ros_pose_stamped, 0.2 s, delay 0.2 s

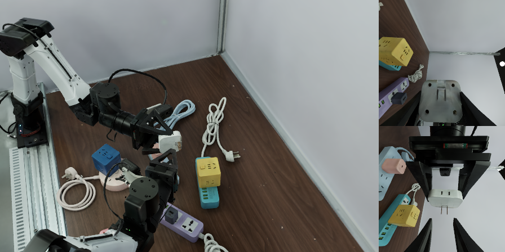R 341 -45 197, 60 80 -5, 4 3 100, 38. L 351 12 199, 68 -73 -3, 3 -2 100, 64. Camera 185 -572 896, 24 64 -73, 94 -35 0
right_pose: {position: {x: 0.3409, y: -0.0449, z: 0.1970}, orientation: {x: 0.233, y: 0.688, z: 0.655, w: 0.211}}
right_gripper: {position: 0.0377}
left_pose: {position: {x: 0.3505, y: 0.0116, z: 0.1995}, orientation: {x: 0.668, y: 0.264, z: 0.251, w: 0.649}}
left_gripper: {position: 0.0645}

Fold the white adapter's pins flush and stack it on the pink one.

right_pose: {position: {x: 0.3505, y: -0.0443, z: 0.2048}, orientation: {x: 0.241, y: 0.676, z: 0.658, w: 0.229}}
right_gripper: {position: 0.0387}
left_gripper: {position: 0.0237}
